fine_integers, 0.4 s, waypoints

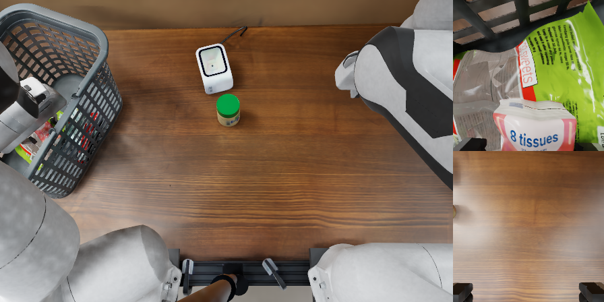R 335 -257 339, 0 2 -100, -2 -100 -2, 78. L 367 540 92, -5 -5 -100, 74 -68 0, 63. Camera 26 26 902, 32 2 -95, 0 -100 -2
33542,-25731,33853,-31177,256,-50,7800,36652,53954,9212,28504,12507,-1061,6343

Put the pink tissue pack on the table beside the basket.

33540,-25731,33850,-31177,257,-49,7800,37095,54361,8428,28588,12454,-1035,6448
